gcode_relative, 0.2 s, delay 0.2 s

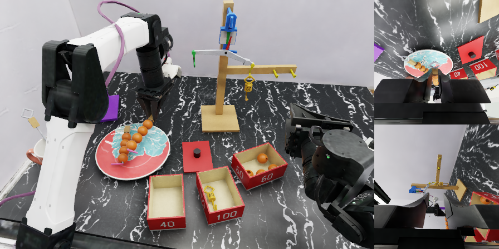R 327 -154 198, 99 -12 -1, -3 -9 -100, 42. L 406 205 98, 0 -8 -100, -29 -96 7, 15. Camera -106 12 552, 72 13 -68, 16 -99 -2

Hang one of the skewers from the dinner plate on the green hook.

T1 G91 G1 X0.0 Y0.0 Z0.0 A0.0 B0.0 C0.0 S42.0
T2 G91 G1 X-11.3 Y-8.0 Z19.6 A-1.8 B-8.1 C0.7 S0.0
